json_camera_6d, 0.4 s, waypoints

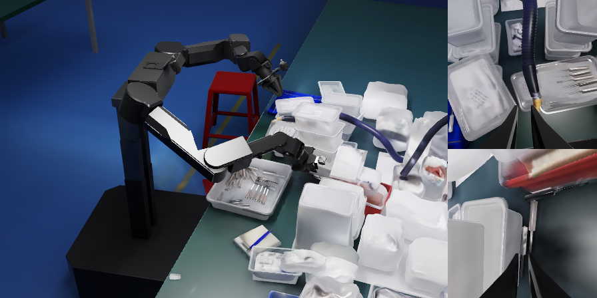R 350 78 1990, 62 48 62, -40 87 -28, 11. L 233 -233 2151, 59 79 17, -46 50 -73, 15. Base. Camera 1248, 0 -83 -56
{"right": {"position": [0.350, 0.078, 1.990], "rotation": [0.678, 0.069, -0.732, -0.396, 0.873, -0.284], "gripper": 0.011}, "left": {"position": [0.233, -0.233, 2.151], "rotation": [0.665, -0.353, -0.658, -0.459, 0.502, -0.733], "gripper": 0.015}, "base": [0.000, 0.000, 0.000]}

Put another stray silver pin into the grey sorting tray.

{"right": {"position": [0.362, 0.110, 2.020], "rotation": [0.668, 0.071, -0.740, -0.401, 0.873, -0.278], "gripper": 0.012}, "left": {"position": [0.233, -0.233, 2.151], "rotation": [0.666, -0.352, -0.658, -0.459, 0.502, -0.733], "gripper": 0.015}, "base": [0.000, 0.000, -0.001]}
